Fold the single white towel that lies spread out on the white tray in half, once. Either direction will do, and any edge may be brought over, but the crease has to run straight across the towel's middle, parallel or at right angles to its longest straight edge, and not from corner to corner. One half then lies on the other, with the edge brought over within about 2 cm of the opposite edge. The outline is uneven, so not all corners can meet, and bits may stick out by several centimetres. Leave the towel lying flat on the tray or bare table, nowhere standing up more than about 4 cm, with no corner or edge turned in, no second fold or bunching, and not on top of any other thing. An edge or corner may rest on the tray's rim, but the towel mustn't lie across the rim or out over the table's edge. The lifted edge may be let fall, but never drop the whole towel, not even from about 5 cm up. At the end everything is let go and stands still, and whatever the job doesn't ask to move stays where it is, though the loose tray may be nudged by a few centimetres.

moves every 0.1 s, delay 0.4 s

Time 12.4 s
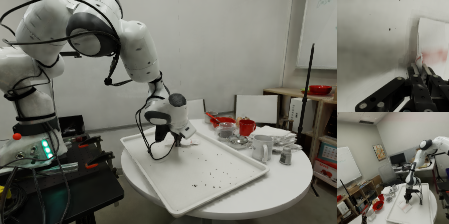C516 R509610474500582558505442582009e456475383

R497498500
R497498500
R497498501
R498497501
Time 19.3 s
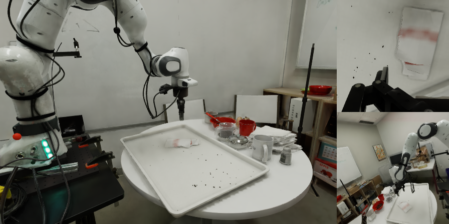C516 R514578477500600500502500600088e435441427

done
